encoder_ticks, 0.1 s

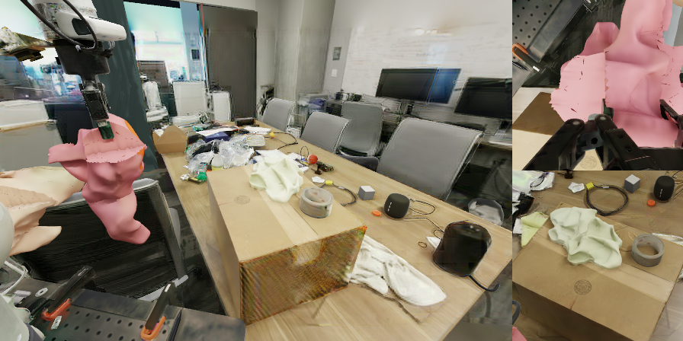R joints 10 -38 3 -147 0 110 60, 342 79 505, 1 0 -100, 73 68 0, 47. Camera -33 -338 643, 87 19 -45, 21 -98 1
2166,1612,2085,371,2054,3297,2731,47

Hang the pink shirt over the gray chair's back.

2177,1740,2139,457,2081,3335,2812,7
